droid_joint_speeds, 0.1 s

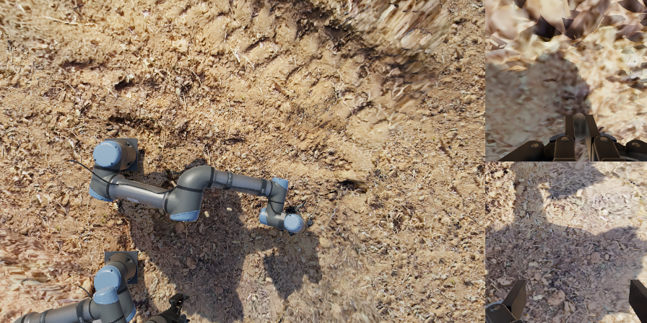R joints -72 -55 -112 -76 83 16, 379 -329 456, 47 3 -88, 1 -100 -2, 87. L joints -102 -160 -35 -54 80 -134, 907 -95 38, 30 -25 -92, 85 52 14, 12. Camera 562 250 1991, 2 0 -100, 100 0 2

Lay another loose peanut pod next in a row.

[0.00, 0.00, 0.00, 0.00, 0.00, 0.00, 0.01, 0.00, 0.01, -0.04, 0.01, 0.00, 0.00, 0.86]
